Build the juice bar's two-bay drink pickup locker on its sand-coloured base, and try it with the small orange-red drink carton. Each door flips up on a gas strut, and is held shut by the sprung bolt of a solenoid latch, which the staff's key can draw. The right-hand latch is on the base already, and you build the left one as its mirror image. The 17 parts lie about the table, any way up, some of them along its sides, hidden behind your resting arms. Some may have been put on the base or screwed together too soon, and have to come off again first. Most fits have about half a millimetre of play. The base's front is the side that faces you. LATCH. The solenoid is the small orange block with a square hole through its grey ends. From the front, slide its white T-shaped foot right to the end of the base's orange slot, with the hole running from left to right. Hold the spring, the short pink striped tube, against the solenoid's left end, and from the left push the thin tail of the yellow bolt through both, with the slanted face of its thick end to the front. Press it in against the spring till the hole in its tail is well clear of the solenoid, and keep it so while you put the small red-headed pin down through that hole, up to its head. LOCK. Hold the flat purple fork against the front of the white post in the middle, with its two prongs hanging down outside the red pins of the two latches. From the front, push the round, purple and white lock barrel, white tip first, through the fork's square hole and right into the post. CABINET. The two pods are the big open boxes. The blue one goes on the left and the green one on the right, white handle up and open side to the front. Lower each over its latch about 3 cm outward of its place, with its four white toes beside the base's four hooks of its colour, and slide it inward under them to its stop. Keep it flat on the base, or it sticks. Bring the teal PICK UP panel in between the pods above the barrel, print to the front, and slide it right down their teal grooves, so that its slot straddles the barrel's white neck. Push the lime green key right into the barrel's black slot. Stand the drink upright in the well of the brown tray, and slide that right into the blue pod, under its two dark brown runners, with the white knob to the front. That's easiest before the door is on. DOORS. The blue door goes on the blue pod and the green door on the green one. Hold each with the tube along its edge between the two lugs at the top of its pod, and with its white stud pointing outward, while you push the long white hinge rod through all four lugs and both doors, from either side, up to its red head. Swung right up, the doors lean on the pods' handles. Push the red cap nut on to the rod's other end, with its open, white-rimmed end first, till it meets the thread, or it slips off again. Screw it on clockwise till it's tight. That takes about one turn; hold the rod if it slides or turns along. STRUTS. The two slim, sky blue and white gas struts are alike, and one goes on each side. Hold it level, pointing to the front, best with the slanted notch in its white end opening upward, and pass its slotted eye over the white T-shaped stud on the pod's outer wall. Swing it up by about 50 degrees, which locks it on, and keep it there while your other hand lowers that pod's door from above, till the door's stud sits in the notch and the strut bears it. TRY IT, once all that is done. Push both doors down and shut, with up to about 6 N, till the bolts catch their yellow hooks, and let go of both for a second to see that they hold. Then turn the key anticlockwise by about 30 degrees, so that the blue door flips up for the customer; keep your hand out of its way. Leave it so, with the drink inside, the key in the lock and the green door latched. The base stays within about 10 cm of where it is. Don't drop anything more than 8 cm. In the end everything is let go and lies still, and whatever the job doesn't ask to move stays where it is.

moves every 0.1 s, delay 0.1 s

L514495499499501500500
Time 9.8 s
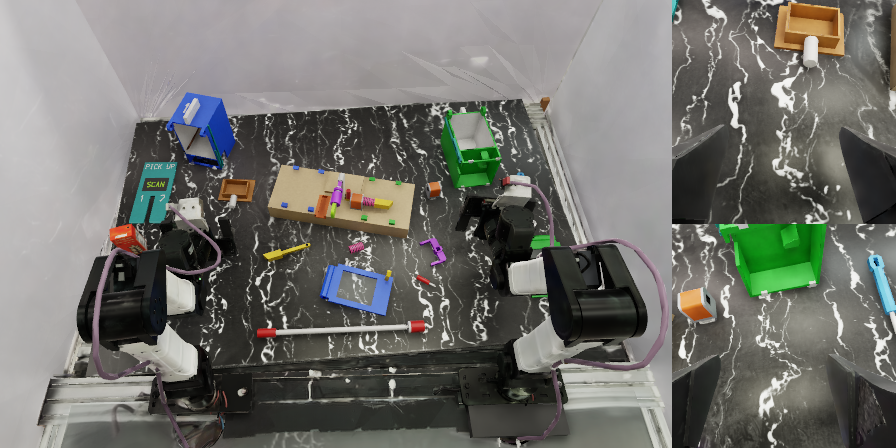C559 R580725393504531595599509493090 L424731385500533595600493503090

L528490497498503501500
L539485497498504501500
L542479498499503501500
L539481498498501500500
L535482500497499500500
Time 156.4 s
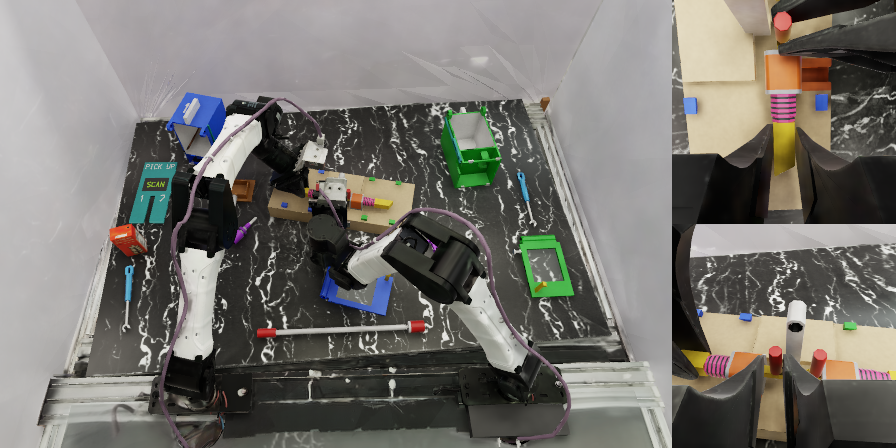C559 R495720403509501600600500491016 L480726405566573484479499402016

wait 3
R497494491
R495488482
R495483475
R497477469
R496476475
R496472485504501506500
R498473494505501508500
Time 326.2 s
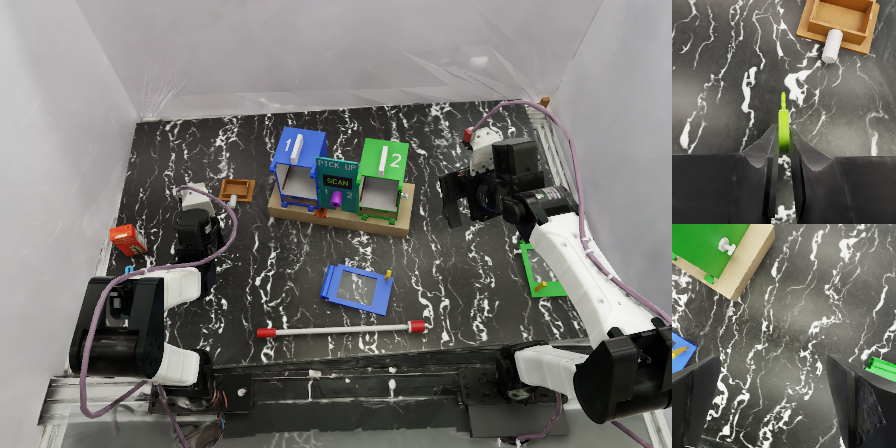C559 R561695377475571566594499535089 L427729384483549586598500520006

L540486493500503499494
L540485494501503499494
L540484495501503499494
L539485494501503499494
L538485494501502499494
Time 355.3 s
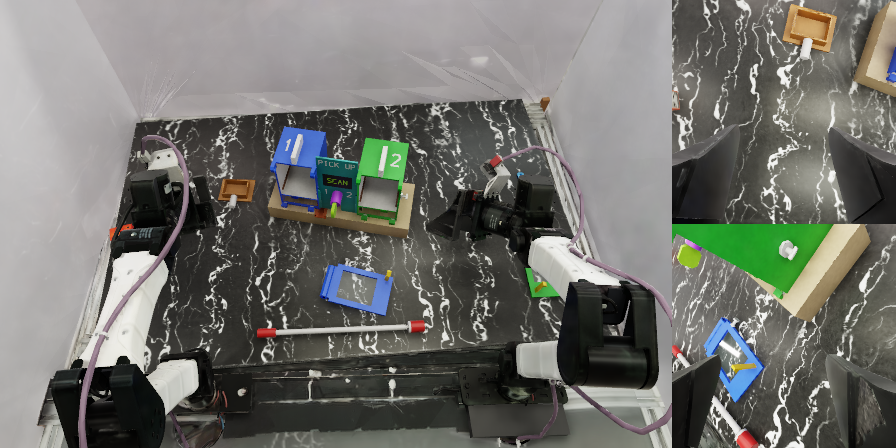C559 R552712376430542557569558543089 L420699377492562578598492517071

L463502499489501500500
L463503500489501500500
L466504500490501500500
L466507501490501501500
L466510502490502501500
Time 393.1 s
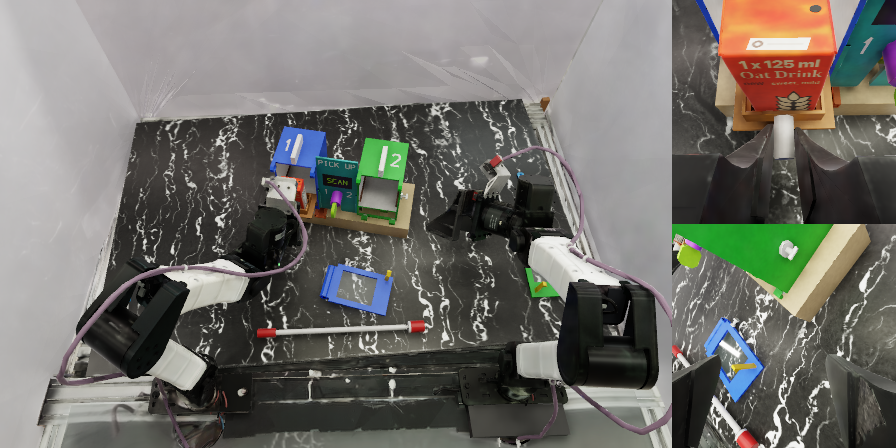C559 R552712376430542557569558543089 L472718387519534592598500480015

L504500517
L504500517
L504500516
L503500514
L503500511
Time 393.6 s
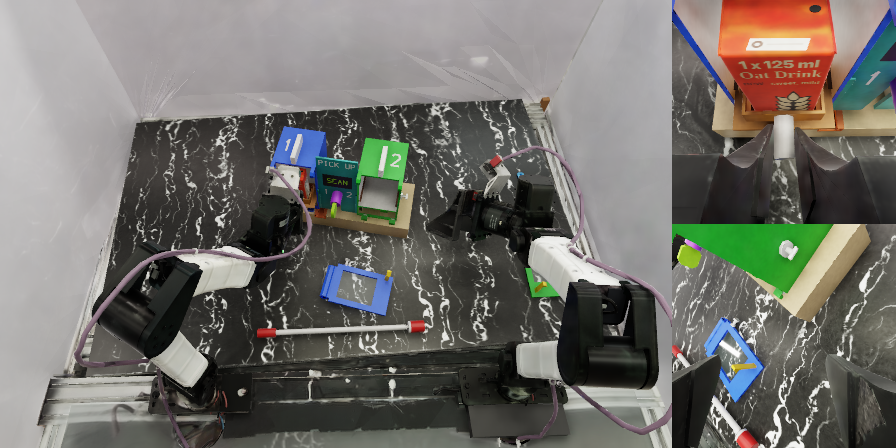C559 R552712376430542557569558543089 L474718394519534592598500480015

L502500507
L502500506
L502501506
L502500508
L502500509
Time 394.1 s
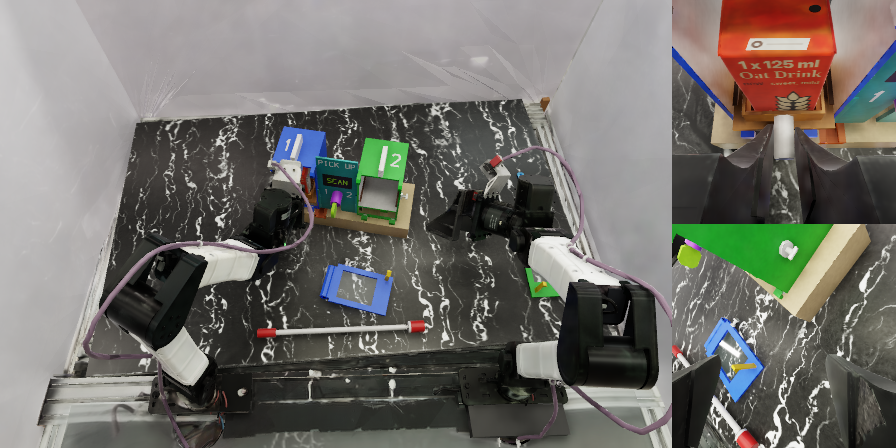C559 R552712376430542557569558543089 L475718398519534592598500480015

L501500506
L501500503
hold
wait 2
L500501500501500500514
L500501500500500500507
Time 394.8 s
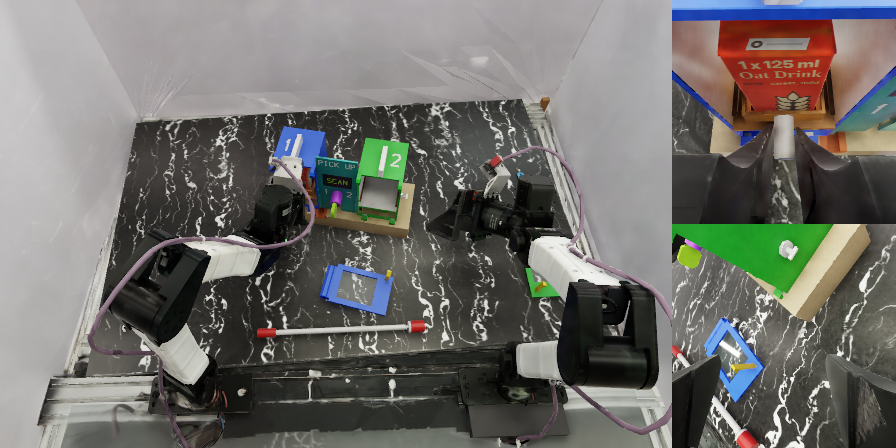C559 R552712376430542557569558543089 L475718399519534592598500480015

L500501500500500500506
L500504498
L499506497
L499506497
L499506497
L499506497
L499506497
L497506484
L495506470
L492506465503500500500
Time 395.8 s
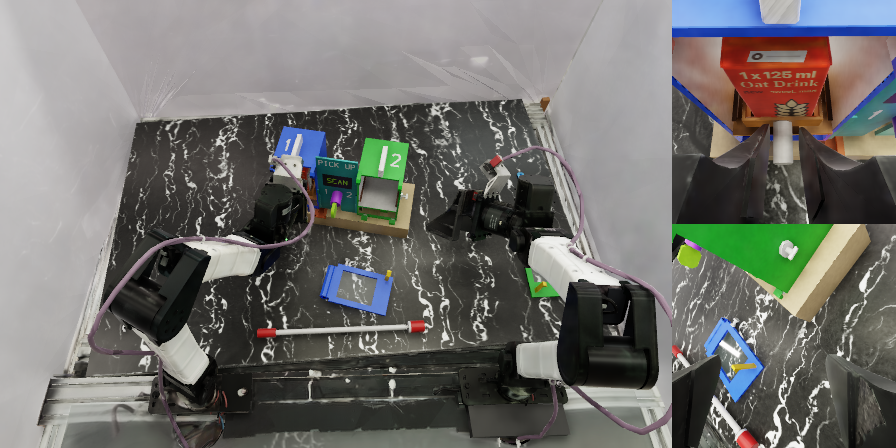C559 R552712376430542557569558543089 L475718399519533592598500480022

L493498466510499498500
L496489483516497495500
L498483496521495494500
L500479505523495493500
L499482506523495493500
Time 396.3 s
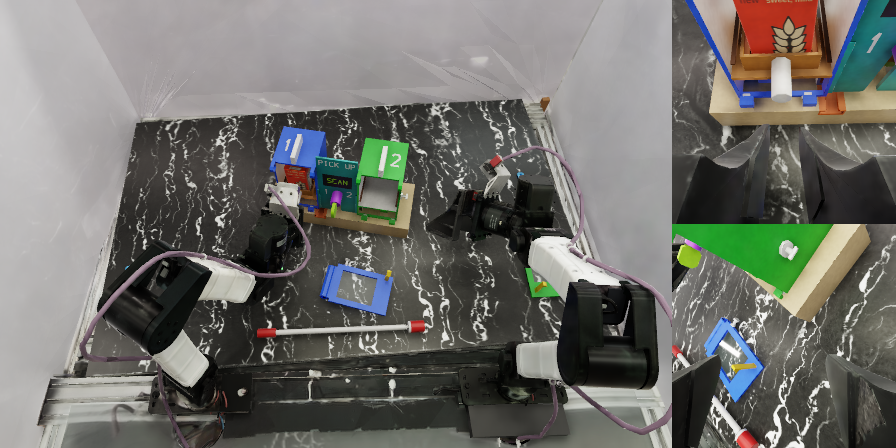C559 R552712376430542557569558543089 L473721389518524595598501481022

L498484503518496494485
L498481502514497495485
L500479501510498495490
L500484499507499497500
L499491498504499498500
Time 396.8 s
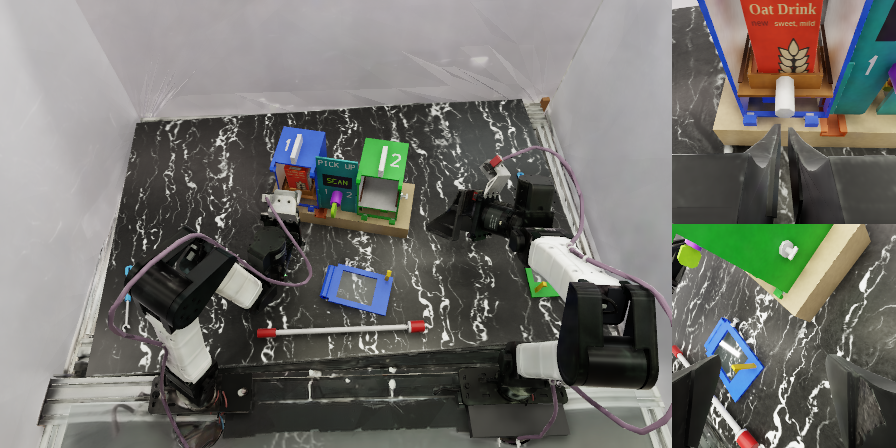C559 R552712376430542557569558543089 L473719391517510598599500483003

L499494497
L499497497
L499499497
L500499504
L500499510
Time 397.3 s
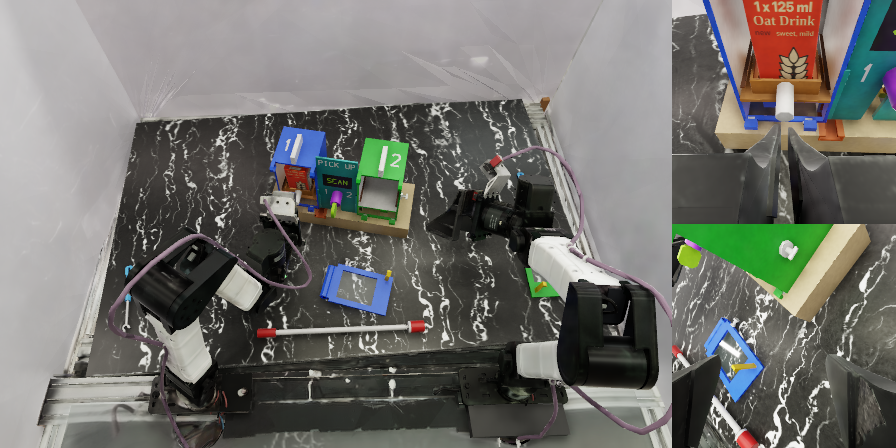C559 R552712376430542557569558543089 L473718391516508598599499484003

L502499515
L503498520
L505499523
L505500522
L506503521
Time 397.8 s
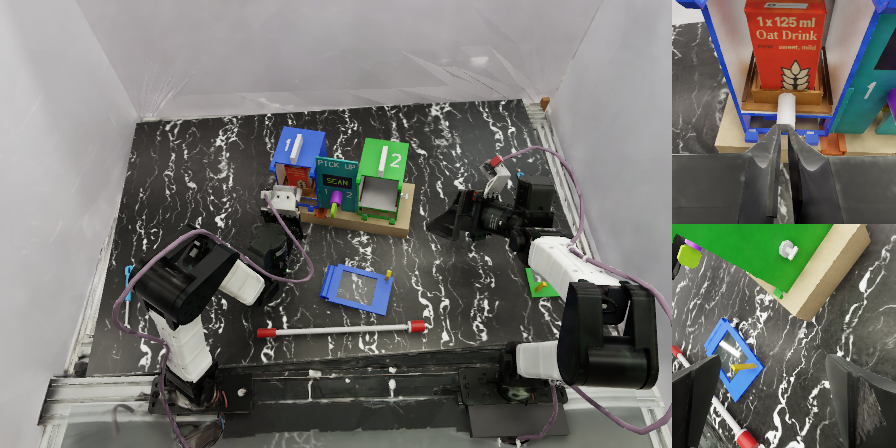C559 R552712376430542557569558543089 L473716395514506599599498486003

L506504521498501502500
L506505521498502502500
L506505522497502502500
L505506516497502501500
L504506511497502501500
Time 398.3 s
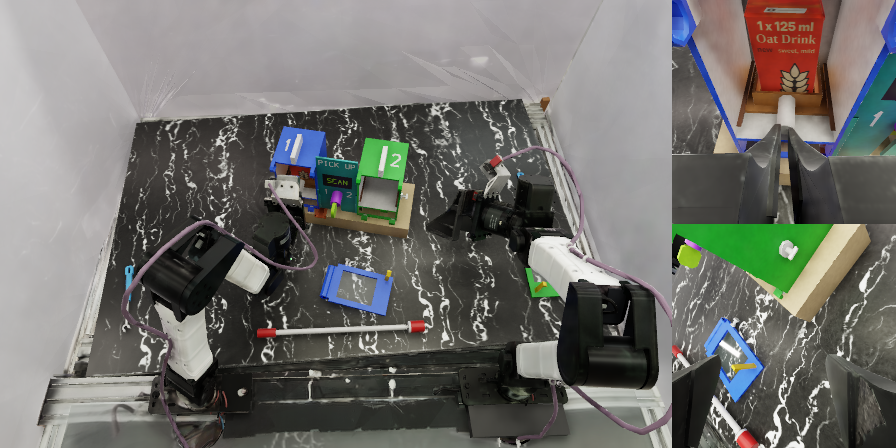C559 R552712376430542557569558543089 L475716400514505599599499486003

L503505503497502501500
L502504497497502501500
L501504493497502501500
L500504493497502501500
L499502491
L500498491
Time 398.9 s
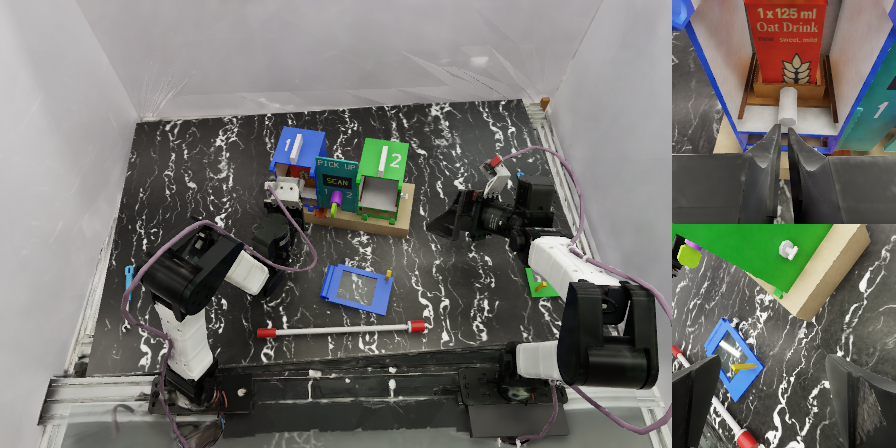C559 R552712376430542557569558543089 L474717399514507599599500486003

L500497490
L500497490
L499497490
L499496491
L500495494
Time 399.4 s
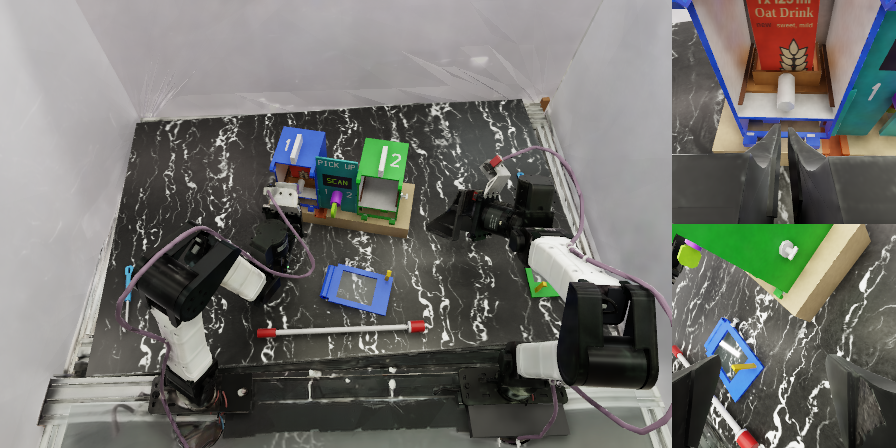C559 R552712376430542557569558543089 L474718395516508598599500484003

L500495497
L500497499
L500498499
L500497499
L500497499
L500498499
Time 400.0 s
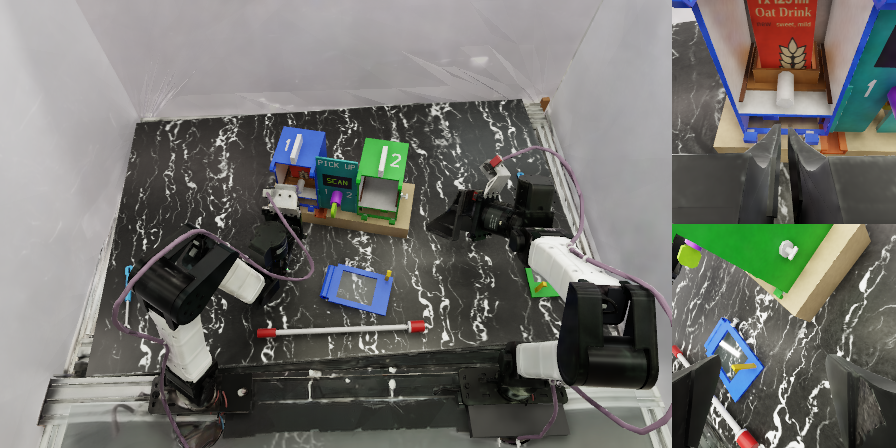C559 R552712376430542557569558543089 L474717394516508598599500484003

hold
L500503500
L500503500
hold
hold
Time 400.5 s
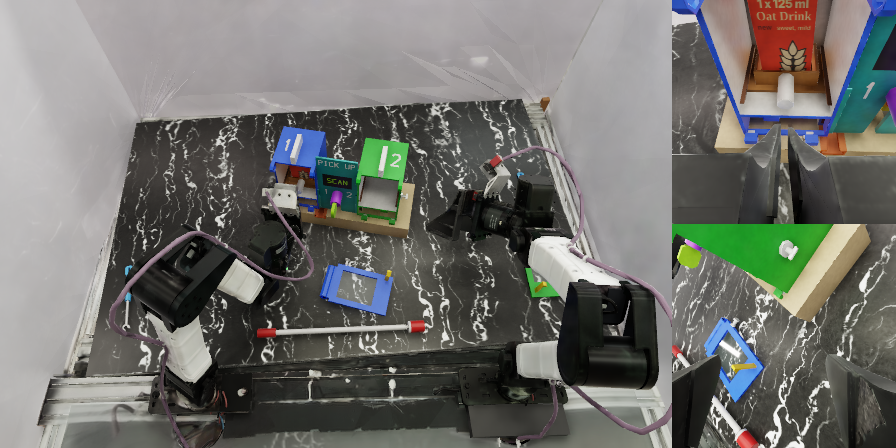C559 R552712376430542557569558543089 L473716394516508598599500484003

hold
hold
hold
L501501492497504504500
L502503483493508509500
L502506475489512513500
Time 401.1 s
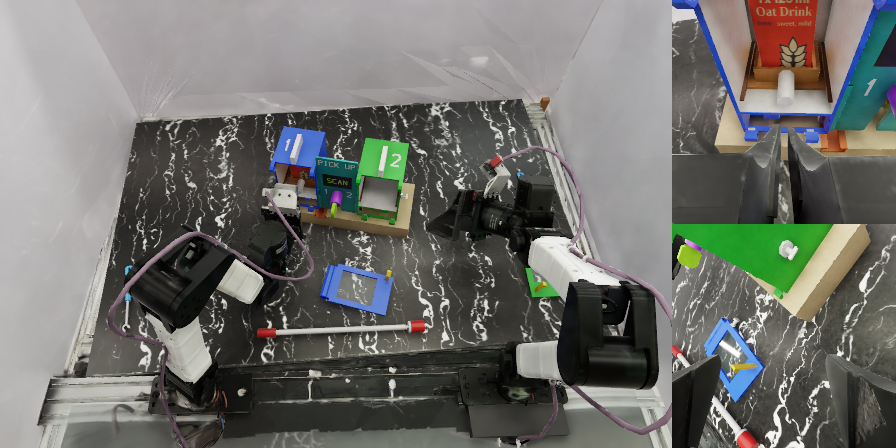C559 R552712376430542557569558543089 L473716393516510598599500484003

L504510471487515517500
L505519469484516520500
L504528466482517523500
L504532464481518524528
L503531464481518524528
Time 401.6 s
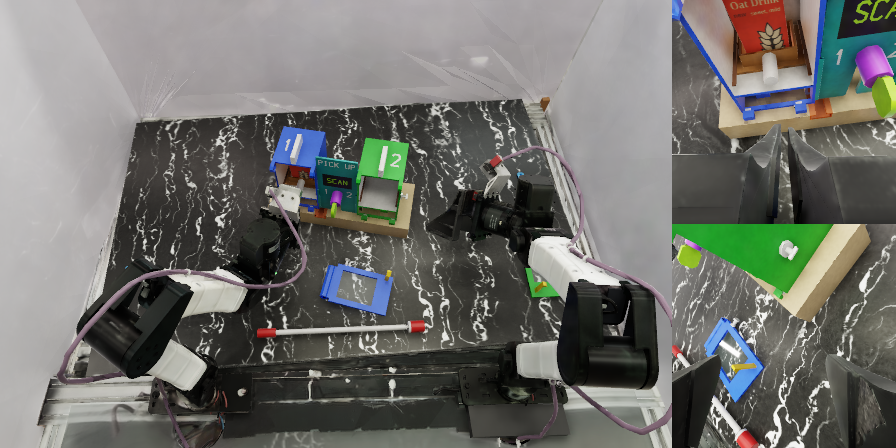C559 R552712376430542557569558543089 L474714383529525592594512467011

L502529464481518523520
L502526465481518523500
L503520467483518522500
L505515468484518521500
L504514468484518521500
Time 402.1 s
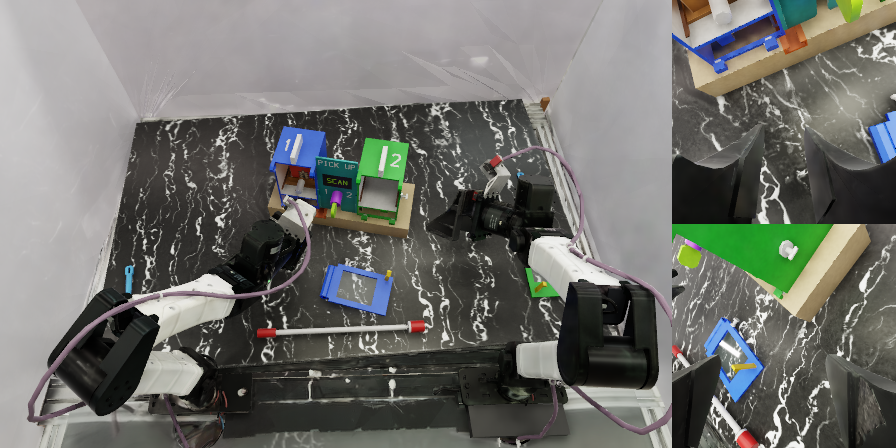C559 R552712376430542557569558543089 L475721371536550579582523448031

L503514467484518521500
L502513467484518520500
L501512466484518520500
L500511466484518520500
L500511466484518520500
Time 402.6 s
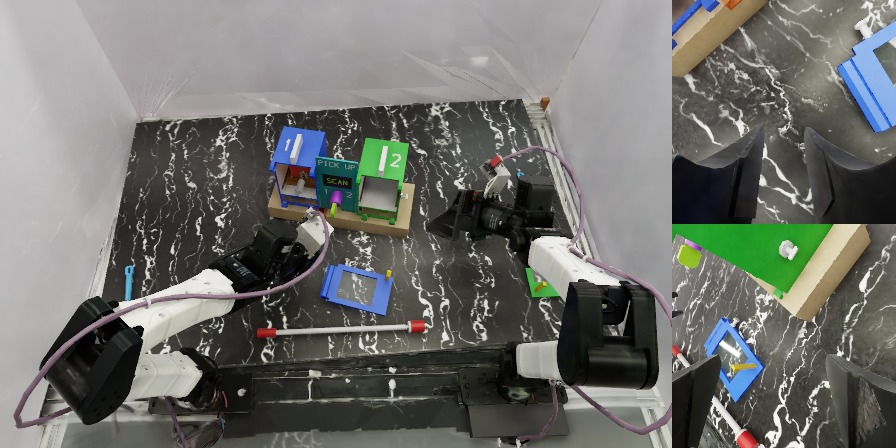C559 R552712376430542557569558543089 L476724360536571560565527429031

L499511466484518519500
L498513466484518520500
L497515465483518520500
L497514465483518521500
L497513465483518520500
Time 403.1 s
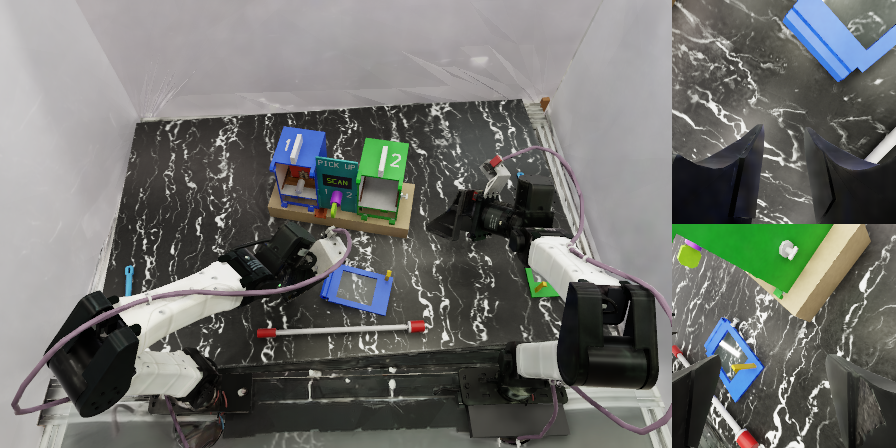C559 R552712376430542557569558543089 L477726348531586541545525414031

L497511465483517520500
L496511465483517520500
L495511465482517520500
L494509474486513516500
L494508475487512515500
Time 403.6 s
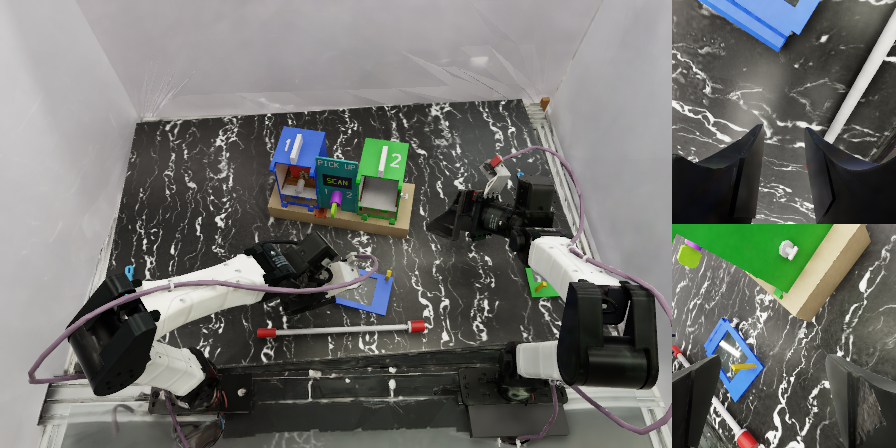C559 R552712376430542557569558543089 L478729339520595523526517405031

L494506477488511514500
L496505477488512513500
L497504483490509510500
L495504484491508509500
L496504486491508509500
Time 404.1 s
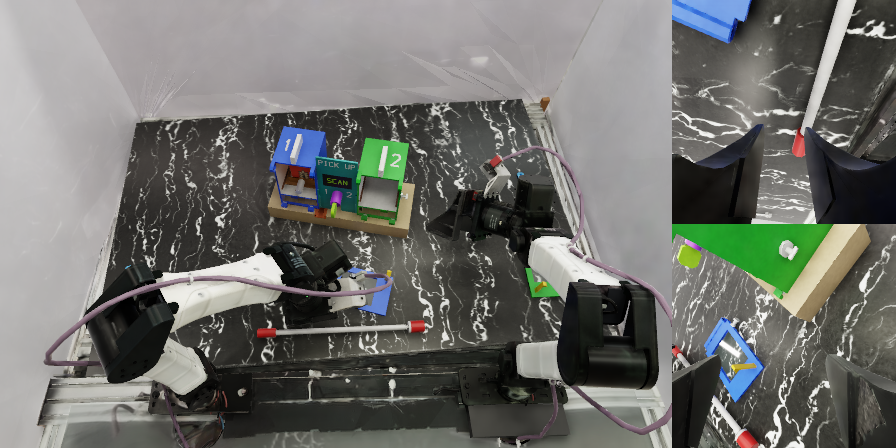C559 R552712376430542557569558543089 L477730332510599512515510402031

L498504485491508509500
L498504485491508509500
L497504485491508509500
L497503485491508509500
L497503489493506508500
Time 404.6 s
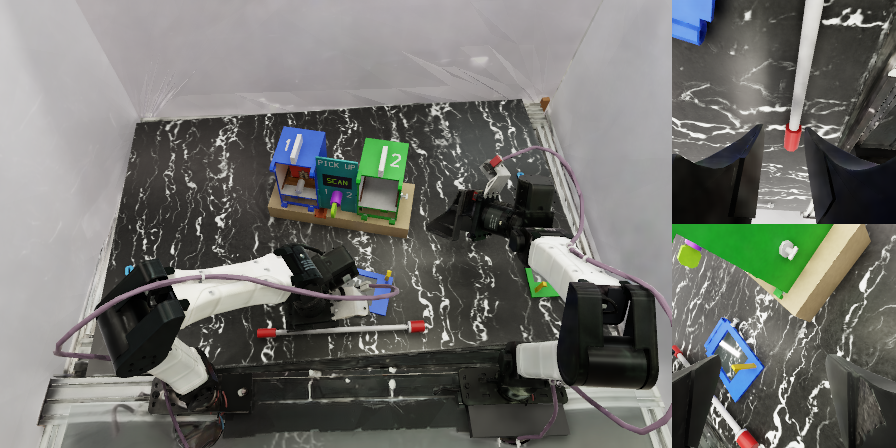C559 R552712376430542557569558543089 L477731329504600506509506401031

L497502491494505506500
L496502493495504505500
L497501495495503504500
L498501495495503504500
L498501495495503504500
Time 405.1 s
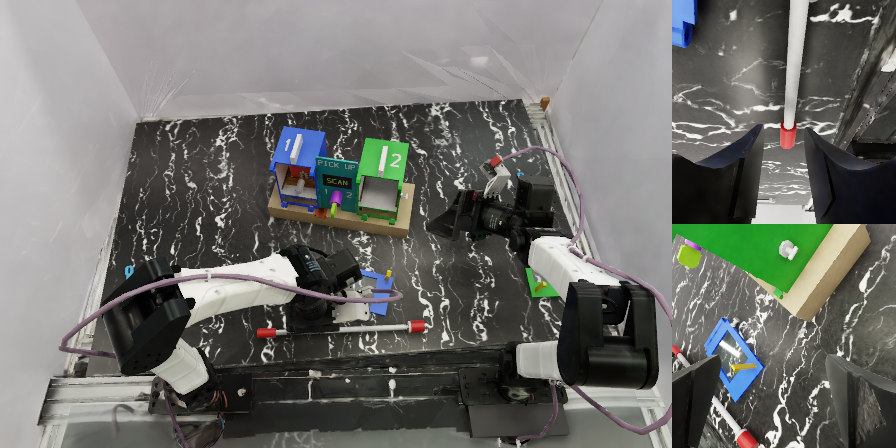C559 R552712376430542557569558543089 L477731327502600504507504400031

L498502496496503503500
L498502497497502502500
L498501498
hold
hold
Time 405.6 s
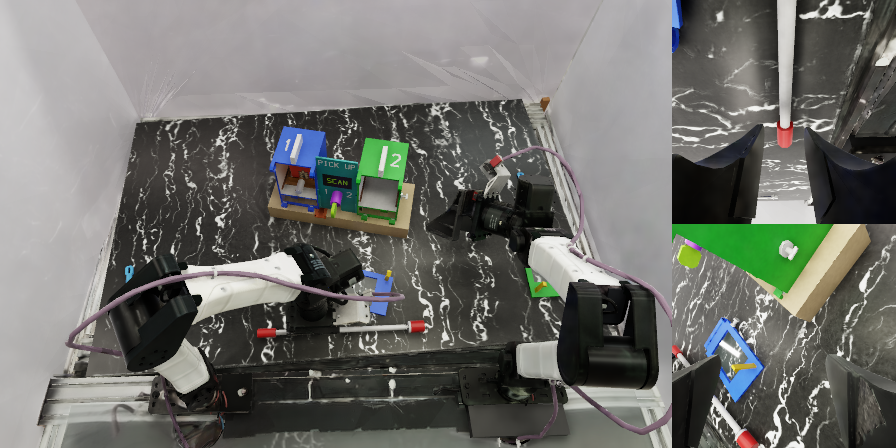C559 R552712376430542557569558543089 L477732326499600500504500400031

hold
hold
L501499501
hold
L502499501
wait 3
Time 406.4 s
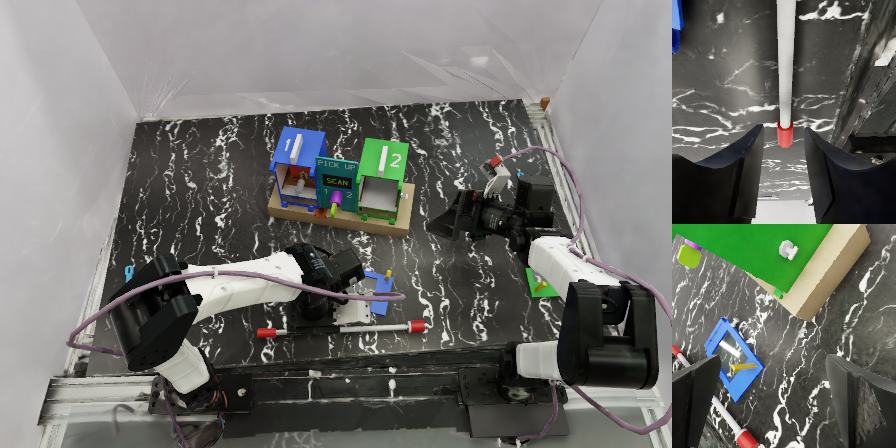C559 R552712376430542557569558543089 L477732326499600500504500400031

hold
L500509499
L499516499501500500500
L498522498
L497523497
L497521498
L499518499
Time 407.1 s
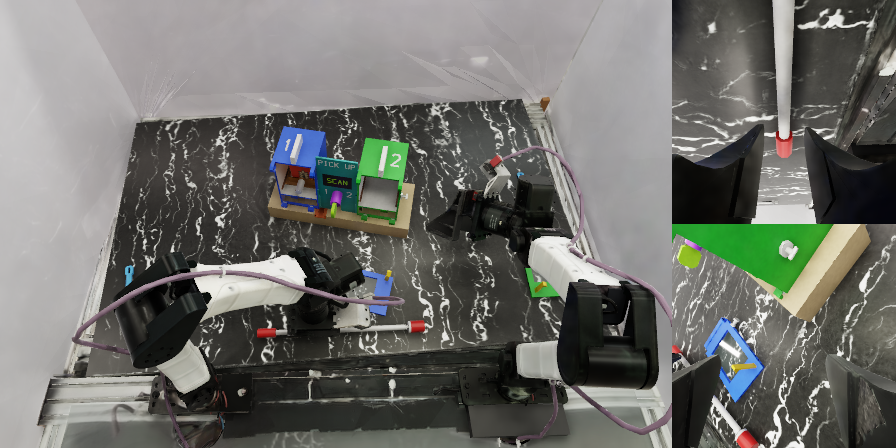C559 R552712376430542557569558543089 L477736326499600499503499400031

L499516499
L498516499501501500500
L497516498
L496516498
L496514498
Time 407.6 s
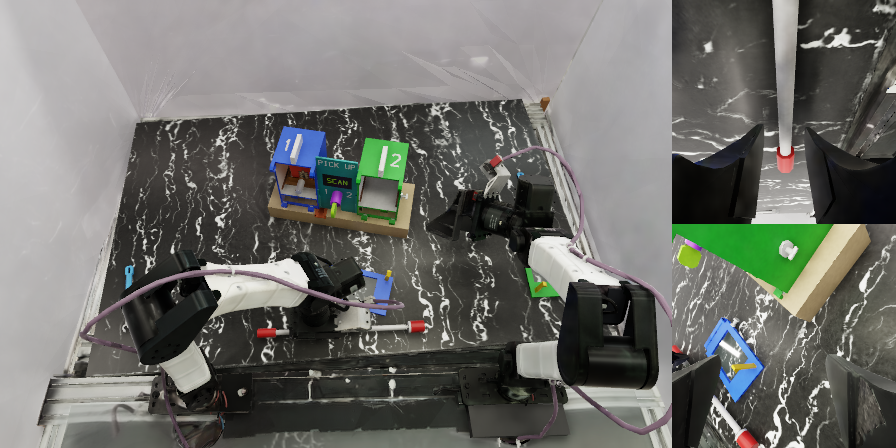C559 R552712376430542557569558543089 L478740326500600500503500400031

L496510498
L497507499
L496506498
L495506498
L495506498
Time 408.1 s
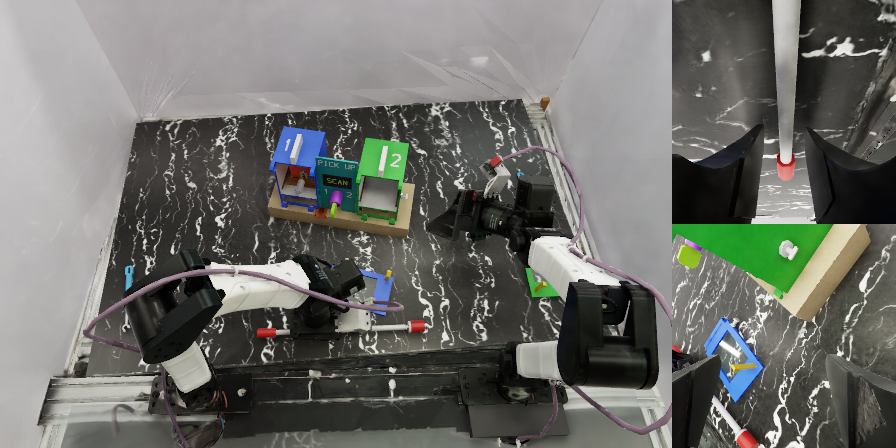C559 R552712376430542557569558543089 L478742326500600500503500400031

L495505498
L497503499501500501469
L499501501501500500469
L499500501501500500481
L500500502501500500490
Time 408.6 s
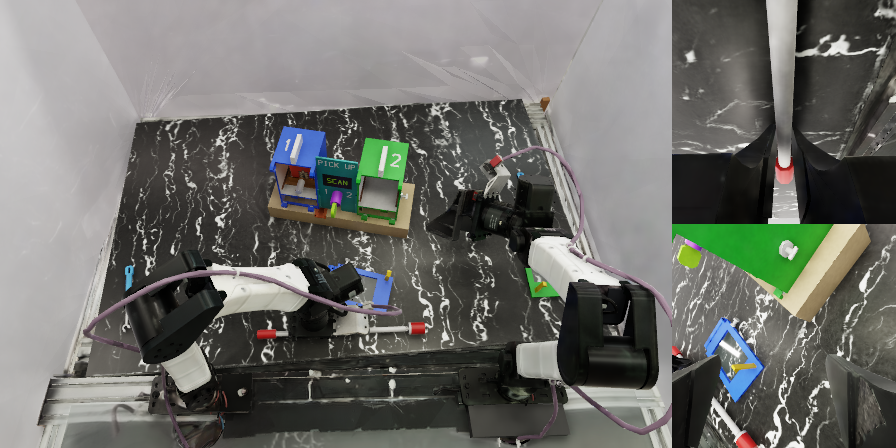C559 R552712376430542557569558543089 L477743325499600499502499400010

L500500502501500500490
L500500502501500500490
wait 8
L500488501
L500475501
L499463501
L501452499
L503459498
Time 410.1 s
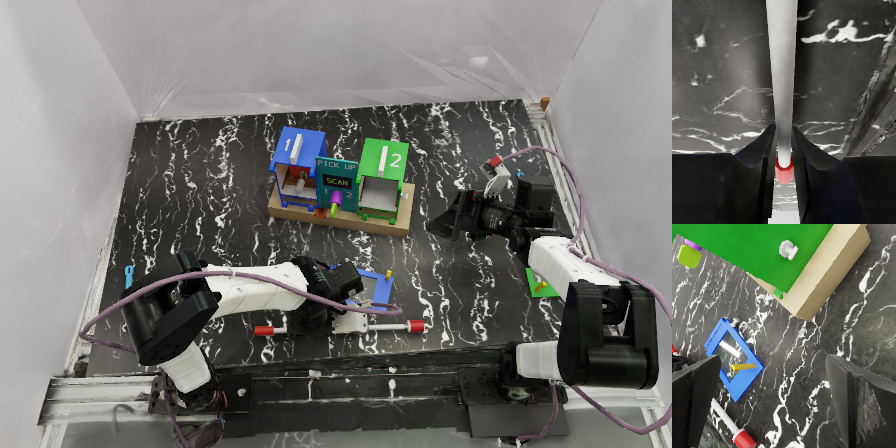C559 R552712376430542557569558543089 L476738326498600503502503400010

L501472496497499499490
L497485493496499500490
L497489493496500501490
L500489494496500500490
L502490495497500499490
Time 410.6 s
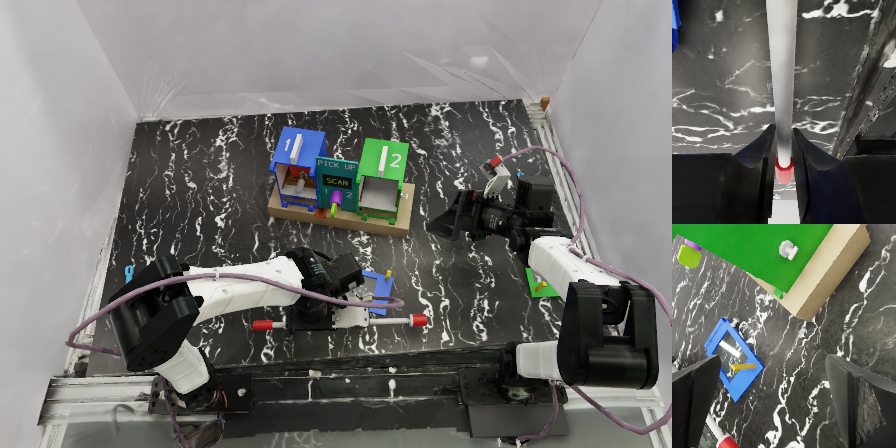C559 R552712376430542557569558543089 L476733326497600503502503400010

L503490496497500498490
L504493496498500497490
L503495497498500498490
L503497498
L502499499
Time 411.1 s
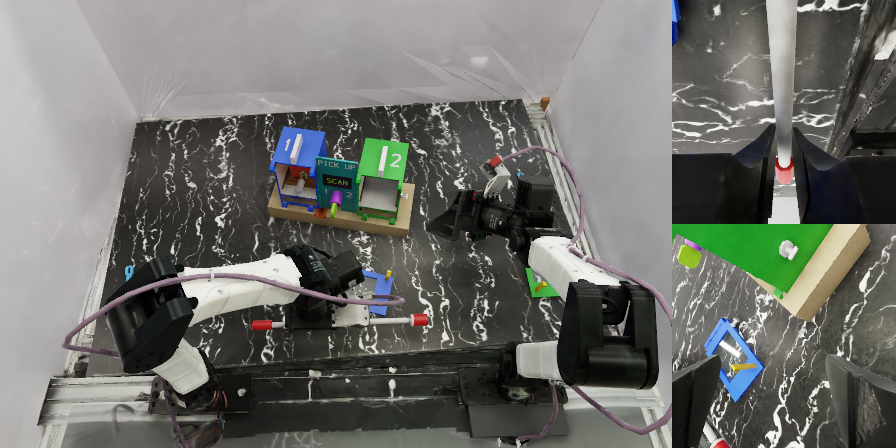C559 R552712376430542557569558543089 L476730326498600501502501400010

hold
hold
hold
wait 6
R496498495494499503500 L492492509503500498490
R492495490489499506500 L484483518507500496490
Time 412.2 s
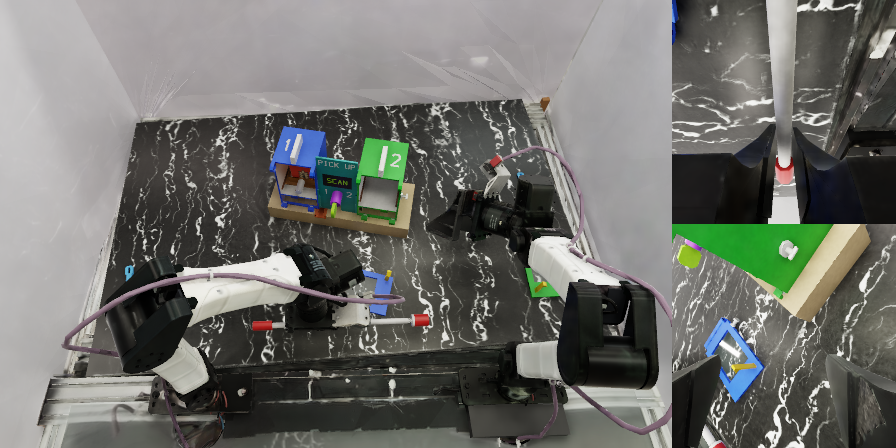C559 R552712376430542557569558543089 L477730325499600500502500400010

R490494488488498507500 L482480520508500495490
R488490486485498509500 L477475523509501495490
R486487484483497511500 L472476522509502497490
R486487485485497510500 L473482518507502500490
R484487483484496511500 L472480520508503500490
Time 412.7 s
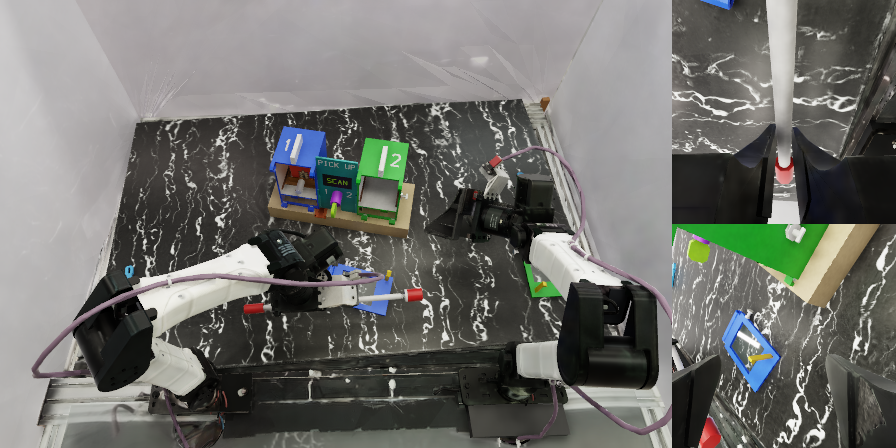C559 R550711373427545552566567534089 L472721334509599510505509401011

R483488481482496512500 L472478521509504499490
R485488483483497511500 L476481519508503499490
R485487482482497512460 L476476522510503498490
R484488481481496512460 L477474523510504498490
R485489482483496511467 L481476522509504498490
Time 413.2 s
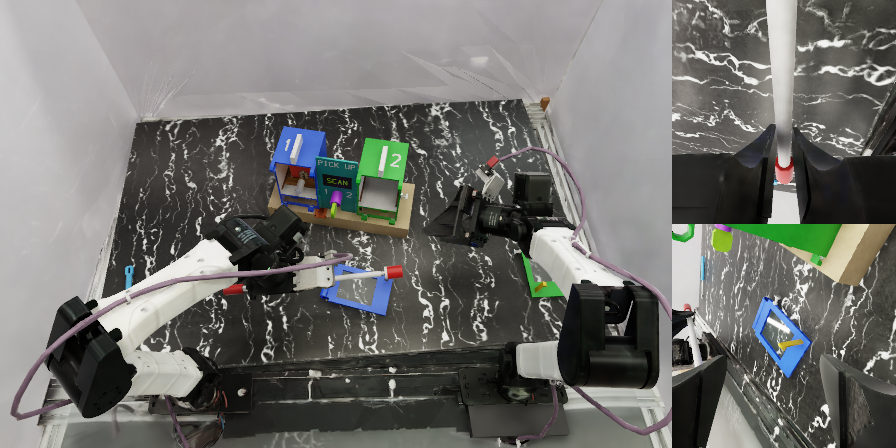C559 R546708367421545542557580521051 L462713341513597520505519402011

R483488481481496512494 L488482516507503498490
R483487479479496513500 L497490508504503499490
R481485477476496515500 L501496502502503500490
R481484476475496516500 L502497502
R480483475474496516500 L502497502
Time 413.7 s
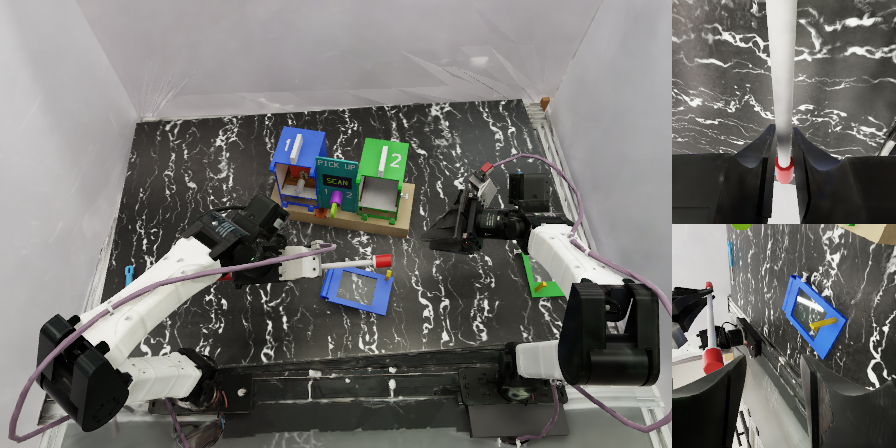C559 R542705362416543532548588507046 L458709345514596524504524403011

R480482475474495516500 L502497502
R480482475474495516500 L502497502
R481482475473495517500 L502497502
R482482475473496517500 L502497502
R483484475473496516500 L502498501
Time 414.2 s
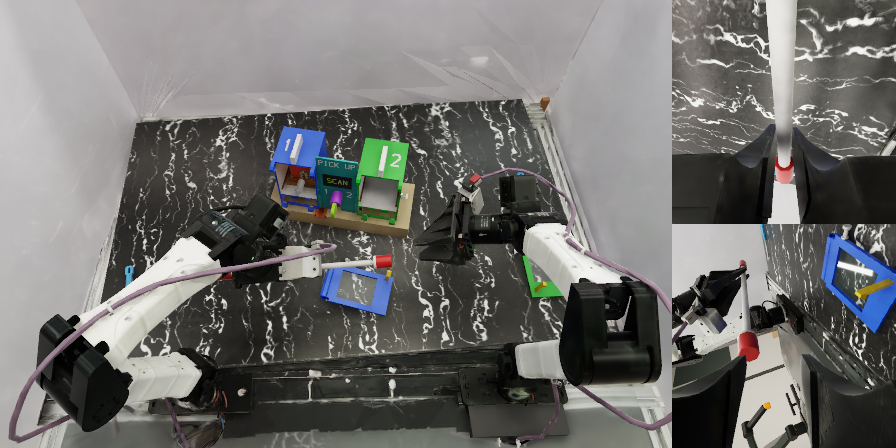C559 R536700355409536519534593486046 L458709345515596525504524403011

R487489479478497513500
R488489481481497512500
R489488483484497511500
R490488483486496511500
R492489486489497509500
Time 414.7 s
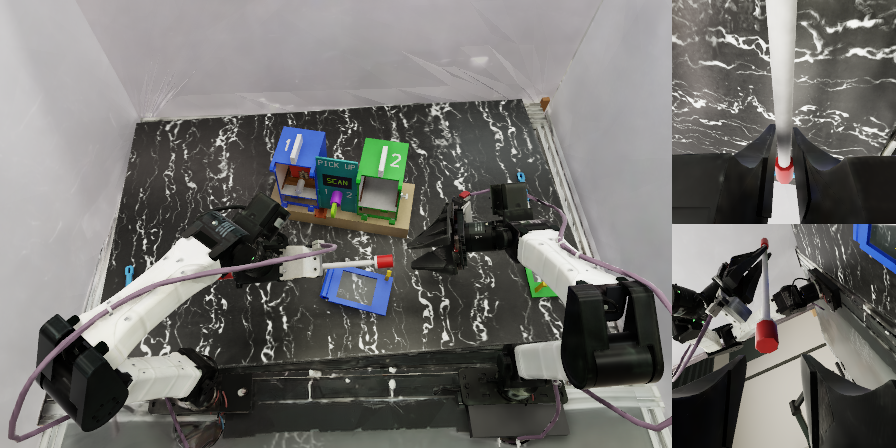C559 R532698350405528510523591465046 L459708345515596525503525403011

R493490487490497508500
R493490487490497508500
R493490486490496508500
R493491486489496508500
R494492488491497507500
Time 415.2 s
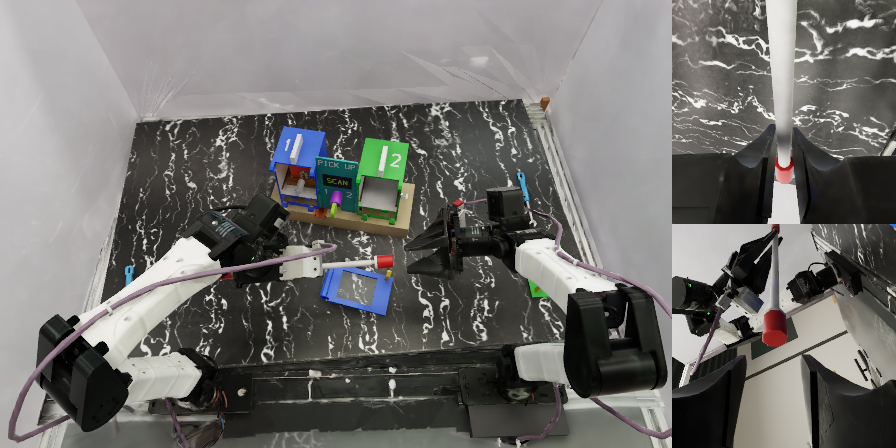C559 R529696347403522506517587455046 L459708345515596525503525403011

R496494490494497505500
R497494492496497504500
R499495494497497503500
R499496494498497503500
R499497494498497502500
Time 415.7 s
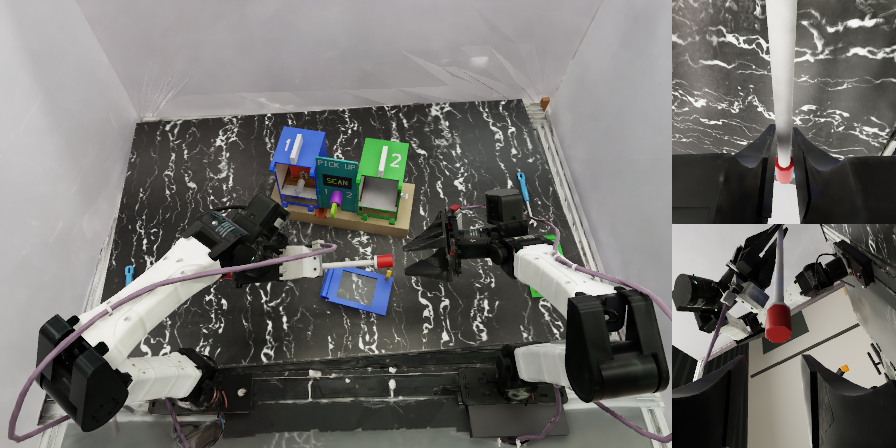C559 R528695345402519504515586451046 L458708345515596525503525403011

R499498495498498502500
R499499496
R500500497
R500500498
hold
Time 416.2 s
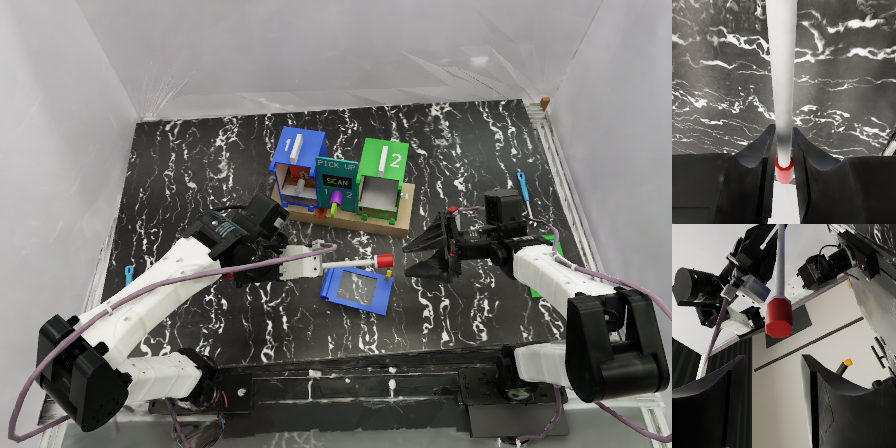C559 R528694344402518502514585450046 L459708346515596525503525403011

hold
hold
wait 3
R491503501500499501500
R485505502499498502500
R483505503498498502500
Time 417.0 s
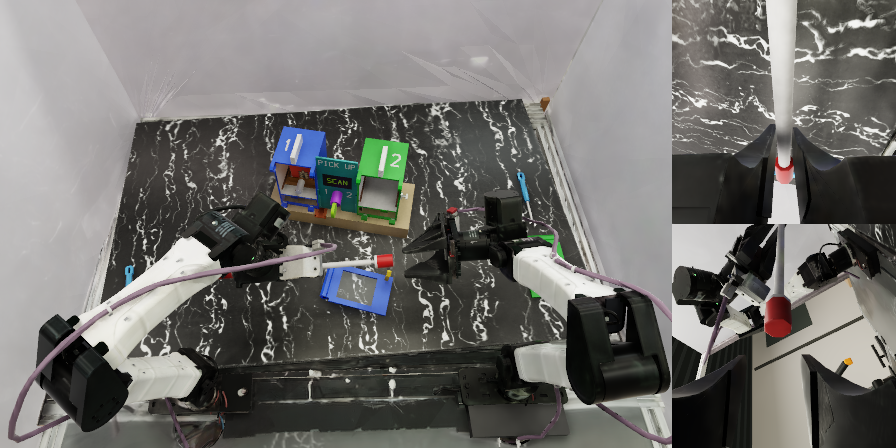C559 R527694343401517501514585450046 L459708346515596525503525403011

R484504509
R486503512499502501500
R487503511
R488504511500503500500
R492503511500503500500
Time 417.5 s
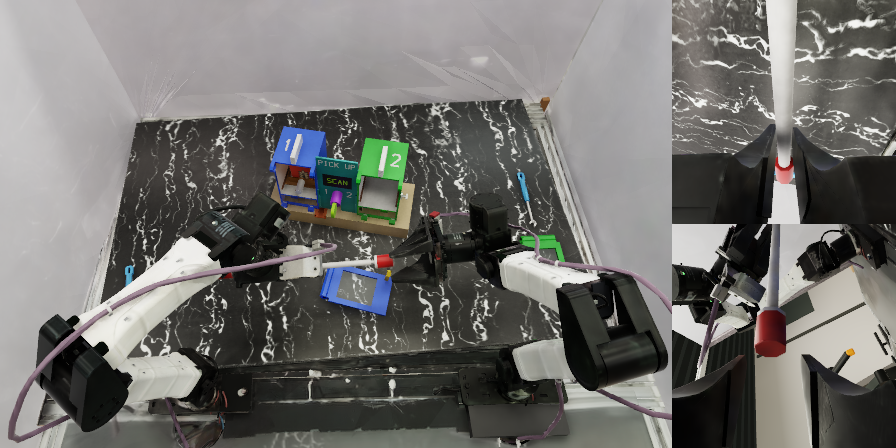C559 R521695342401514495514584448046 L459708346515596525503525403011

R492504511500504499490
R492505510500504499490
R490505508500504499493
R492505508500504499500
R495505509500505498500
